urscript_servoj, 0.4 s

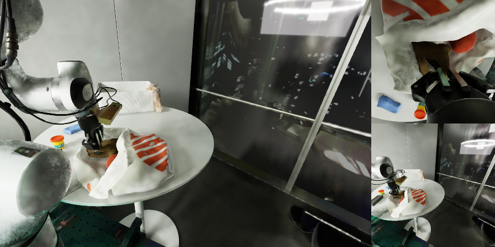R joints 21 -10 9 -159 -3 152 -83, 349 186 58, 6 -3 -100, -90 -43 -5, 21. Camera -60 -342 488, 84 32 -44, 38 -92 6
servoj([0.3602, -0.1731, 0.1607, -2.7732, -0.0475, 2.6592, -1.4515])
rq_move(194)

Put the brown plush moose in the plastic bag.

servoj([0.3602, -0.1715, 0.1612, -2.7725, -0.0476, 2.6593, -1.4512])
rq_move(129)
